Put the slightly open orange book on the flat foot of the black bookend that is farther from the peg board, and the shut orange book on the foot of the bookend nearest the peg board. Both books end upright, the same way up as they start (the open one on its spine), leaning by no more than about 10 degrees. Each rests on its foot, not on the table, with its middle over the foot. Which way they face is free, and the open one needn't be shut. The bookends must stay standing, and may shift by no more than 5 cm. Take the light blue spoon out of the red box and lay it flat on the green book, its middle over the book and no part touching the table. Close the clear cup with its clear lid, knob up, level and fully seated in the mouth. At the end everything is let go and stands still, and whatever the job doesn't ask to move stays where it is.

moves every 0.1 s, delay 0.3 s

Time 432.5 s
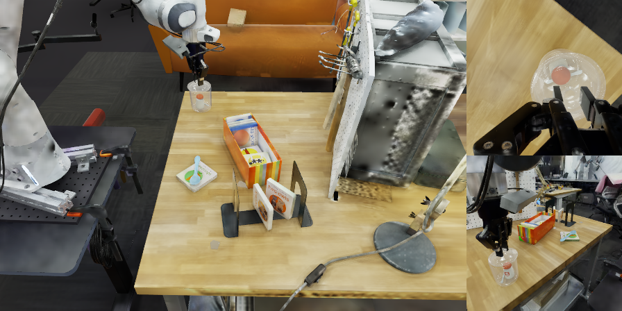C542 R467654524499600501444499583026e403523447

R503506503
R502504502
R502499501
R500498500
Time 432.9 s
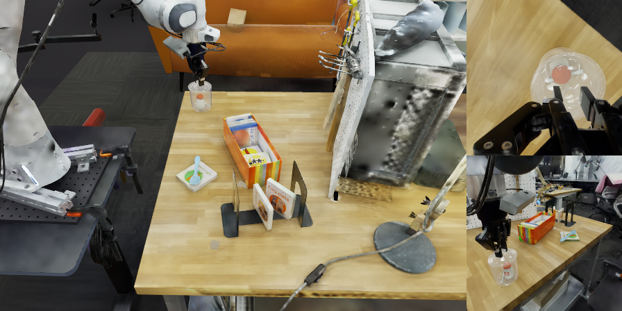C542 R468655525500600500443500582026e404524448

R498498499
R498498499
R498498498
R498498498
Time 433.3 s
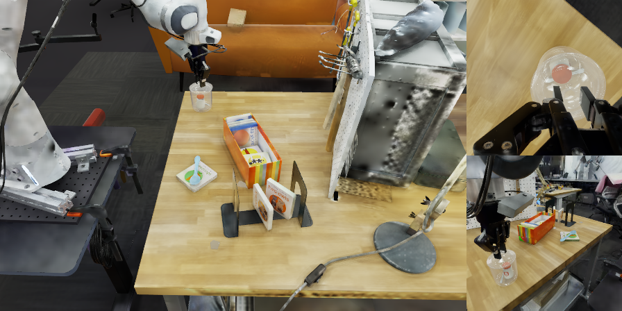C542 R469656526500600500444500583026e405525449

R498498498
R498498498
R498498498
R498498498
R498498498
R498498498
R498498498
R498498498
R498498498
R498499498
R498501498
R498502498
R498504499
R498504499
R498504499
R498504499
R498504499
R498504499
R498504499
R499504499
R499504499
R499504499500500501534
R499504499500500501534
R499504499500500501534
R502501501500500500525
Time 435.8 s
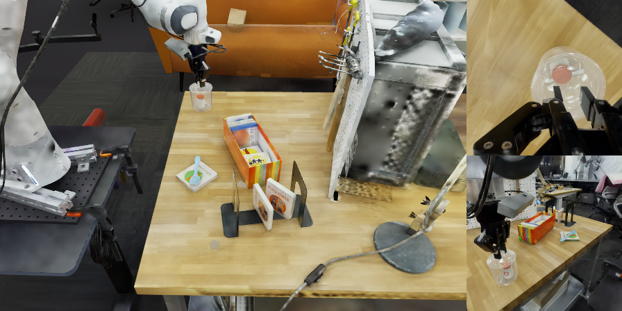C542 R469656526500600500444500583026e405525449

R505498504501500499515
R506497504501500499506
R506497504
R506497504
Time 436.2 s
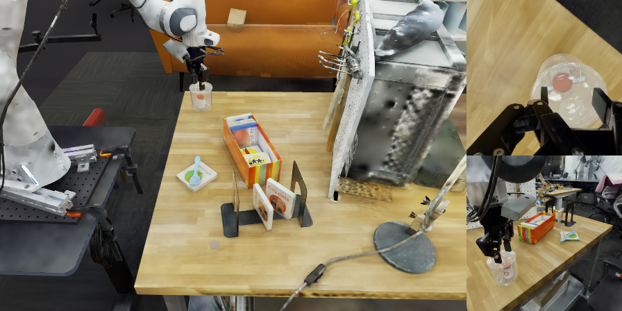C542 R467658524499600499444500583057e405525449

R505498504
R503499503
R501501502
hold
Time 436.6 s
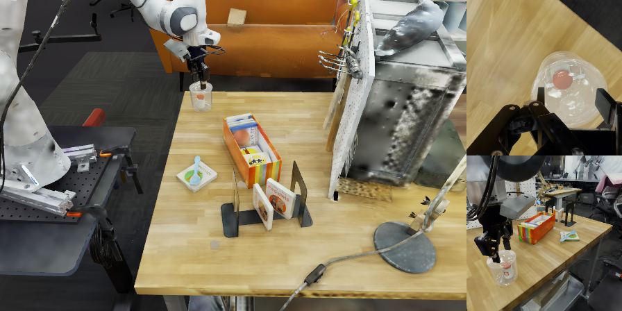C542 R468657525499600499444500583060e405525449

R500502501
R498496499
R496489497
R497473497
R496456497
R495436496
R492422495
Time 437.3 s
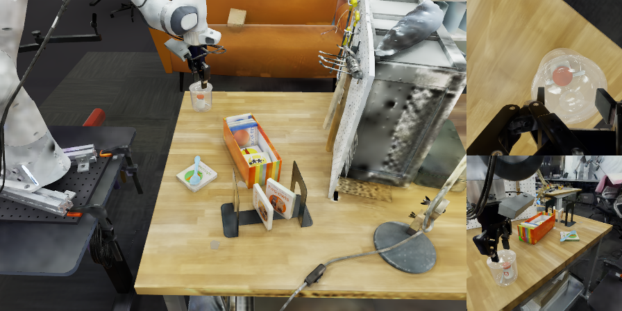C542 R469656525500600500444500583060e404524448

R489437494
R487458493500499503500
R487480492500499504500
R487495492500499504500
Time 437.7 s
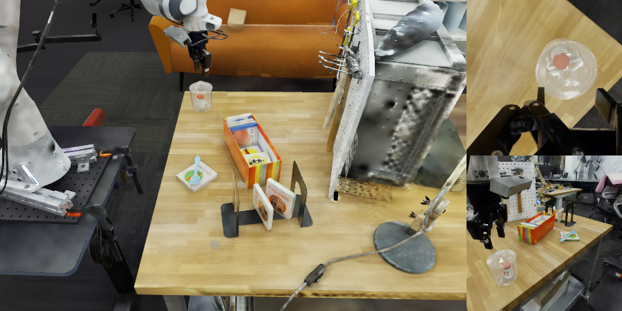C542 R471642526503600500444501583060e400521446

R488500492499499505500
R488500492500499504500
R490498494500499503500
R493497496
